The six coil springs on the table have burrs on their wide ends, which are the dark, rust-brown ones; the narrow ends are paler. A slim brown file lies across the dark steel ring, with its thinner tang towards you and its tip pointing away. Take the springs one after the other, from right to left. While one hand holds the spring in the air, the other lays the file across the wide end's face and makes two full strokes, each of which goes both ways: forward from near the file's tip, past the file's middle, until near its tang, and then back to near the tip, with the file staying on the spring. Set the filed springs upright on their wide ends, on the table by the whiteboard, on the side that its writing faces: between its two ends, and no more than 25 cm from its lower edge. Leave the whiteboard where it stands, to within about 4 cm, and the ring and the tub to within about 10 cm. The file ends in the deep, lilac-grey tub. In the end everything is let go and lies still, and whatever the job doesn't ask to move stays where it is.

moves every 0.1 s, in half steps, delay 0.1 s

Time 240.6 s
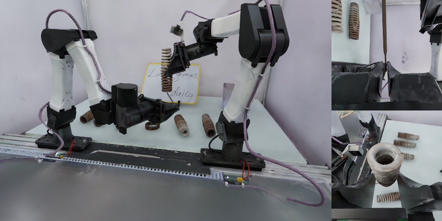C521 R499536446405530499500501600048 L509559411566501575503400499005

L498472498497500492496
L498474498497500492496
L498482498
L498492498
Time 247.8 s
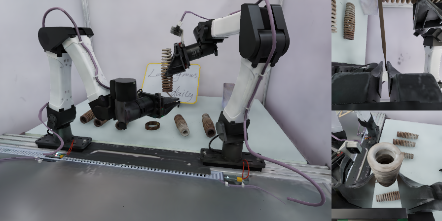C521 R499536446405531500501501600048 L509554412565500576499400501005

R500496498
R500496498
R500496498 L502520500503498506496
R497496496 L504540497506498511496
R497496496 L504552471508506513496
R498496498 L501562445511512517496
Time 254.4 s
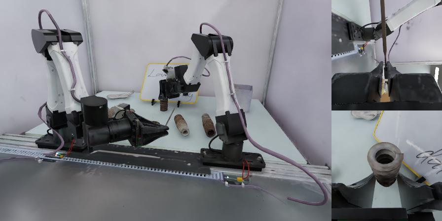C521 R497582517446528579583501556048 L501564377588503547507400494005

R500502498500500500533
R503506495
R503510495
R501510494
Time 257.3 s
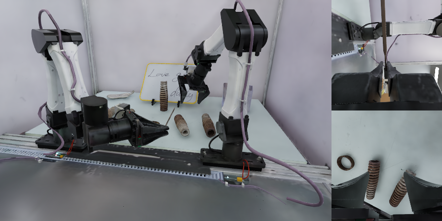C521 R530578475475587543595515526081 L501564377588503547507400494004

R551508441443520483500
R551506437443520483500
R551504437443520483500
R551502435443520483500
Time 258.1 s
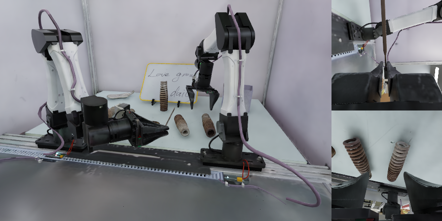C521 R541582464491600501600509504081 L501564377588503547507400494004

R529486455464512490500
R528486461466512489500
R527486463468510489500
R521486468472508492500
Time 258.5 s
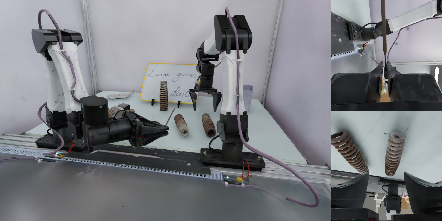C521 R544583460494599489600506499081 L501564377588503547507400494004

R519484469474508492500
R521484468474508492500
R523484468472508490500
R520484471474506492500
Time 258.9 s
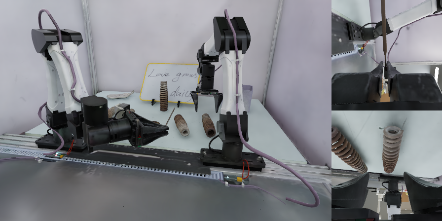C521 R546583458496598482600504497081 L501564377588503547507400494004

R516482475479506493500
R513480478485504494500
R511480482487504496500
R511480482489504496500
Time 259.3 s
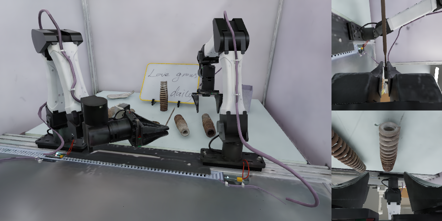C521 R547584457497598478600502496081 L501564377588503547507400494004

R512480484489504496500
R510484484489502496500
R506488485489500498500
R502494486492500499500
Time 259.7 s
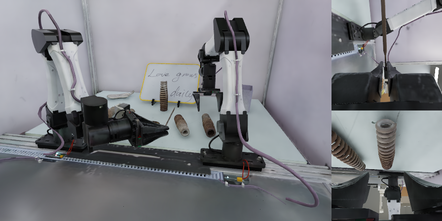C521 R548581456498597476600501494081 L501564377588503547507400494004

R500498488494500499500
R501500494
hold
hold
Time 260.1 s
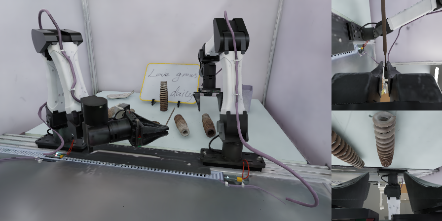C521 R548581455499596473600500494081 L501564377588503547507400494004

hold
R498516500500500502493
R498532500500500502493
R498554498500498502494
R497568496
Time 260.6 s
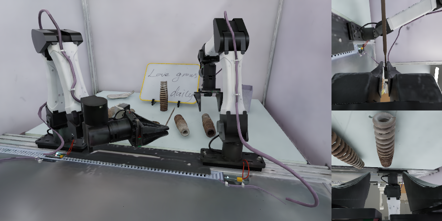C521 R548583455499596473600500494075 L501564377588503547507400494004

R497570496
R496558503
R497548505506498501500
R497540505506498501500
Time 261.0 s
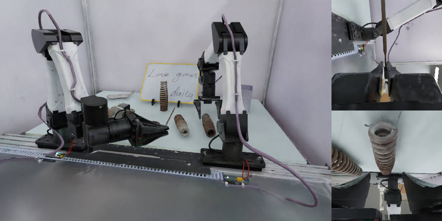C521 R548591454499596472600500494075 L501564377588503547507400494004

R496538503
R496536501
R496532499
R497530496
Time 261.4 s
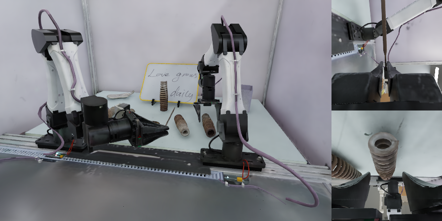C521 R548594454499596473600500494075 L501564377588503547507400494004

R497530496
R497530496
R497524496
R497518496
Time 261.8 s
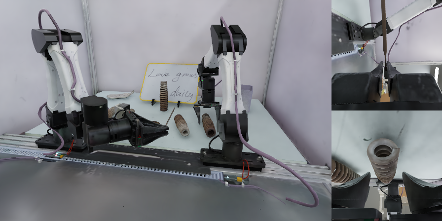C521 R548597454499596473600500494075 L501564377588503547507400494004

R497514496
R497512494
R497512494
R497510494
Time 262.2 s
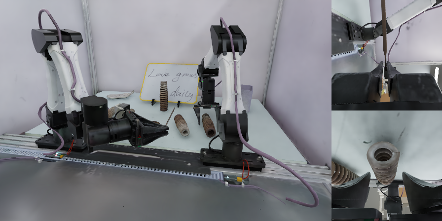C521 R548598454499596473600500494075 L501564377588503547507400494004

R498506498
R498504500
hold
hold
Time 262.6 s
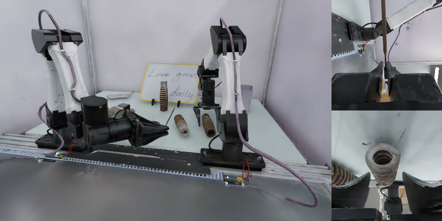C521 R548599454498597474600500494075 L501564377588503547507400494004

hold
hold
R500498498498498500460
R500498498498498500460
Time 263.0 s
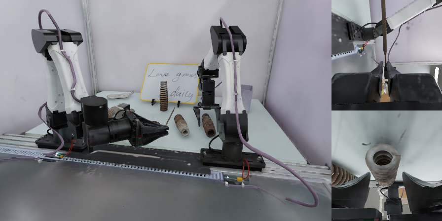C521 R548599454498597474600500494062 L501564377588503547507400494004

R500498498498498500460
R500498500500500500460
R500498498498500500460
R500498498498500500460
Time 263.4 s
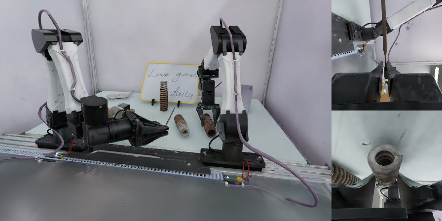C521 R548599454498596474600500494048 L501564377588503547507400494004

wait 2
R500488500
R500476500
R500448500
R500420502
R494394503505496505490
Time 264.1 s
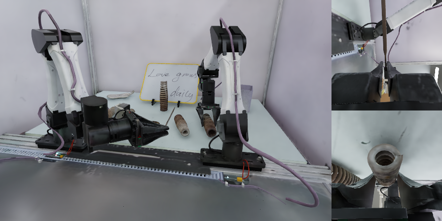C521 R548597454499596472600500494048 L501564377588503547507400494004

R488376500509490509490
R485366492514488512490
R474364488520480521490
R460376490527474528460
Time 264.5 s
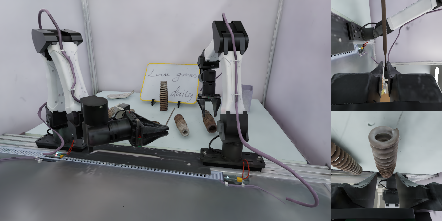C521 R548583455497597476600503499006 L501564377588503547507400494004

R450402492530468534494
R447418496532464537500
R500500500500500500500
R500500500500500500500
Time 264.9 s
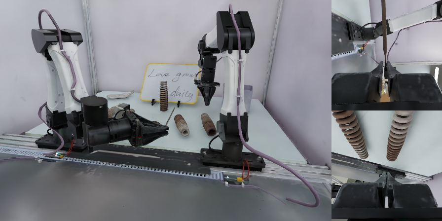C521 R543572453488598484598514513000 L501564377588503547507400494004

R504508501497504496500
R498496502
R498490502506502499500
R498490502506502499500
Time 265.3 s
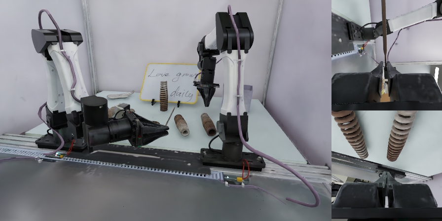C521 R543575452489597480598513512000 L501564377588503547507400494004

R498492502
R502498502502502500500
R502500500500500500500
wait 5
R500500500500500500540
R500500500500500500540
R500500500500500500540
R500500500500500500536
R500500500500500500532
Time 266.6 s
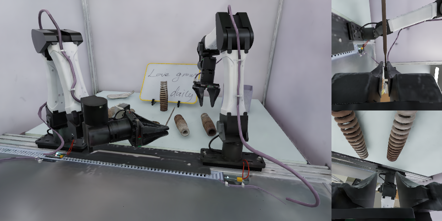C521 R543575452489597480598513511055 L501564377588503547507400494004

R500500500500500500519
hold
hold
hold
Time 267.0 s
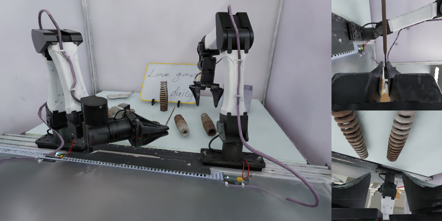C521 R544575452490597480598513512073 L501564377588503547507400494004

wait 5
R507516505497504494500
R514530510494510487500
R520558513489514481500
R521582519489516480500
R522590521491516479500
R519576519495514483500
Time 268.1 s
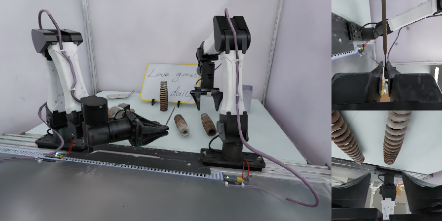C521 R546583453496596473600506507073 L501564377588503547507400494004

R513564518500512488500
R508556515503510491500
R506552511503508495500
R506548509503506495500
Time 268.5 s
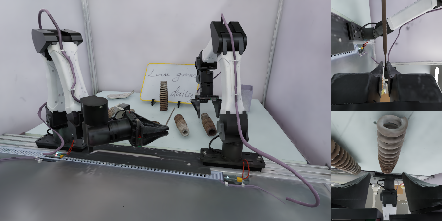C521 R547590454500596472600502504073 L501564377588503547507400494004

R506542509504506497500
R504532510504506497500
R504530510502506498500
R505530507
